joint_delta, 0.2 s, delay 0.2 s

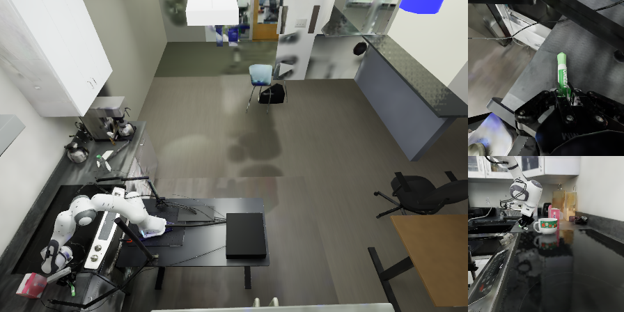R joints 25 39 12 -111 45 142 54, 441 432 9, -29 48 -83, 86 51 0, 17. Camera -718 854 1877, -1 -66 -75, -100 1 0

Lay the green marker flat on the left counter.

R497497501496499498499483
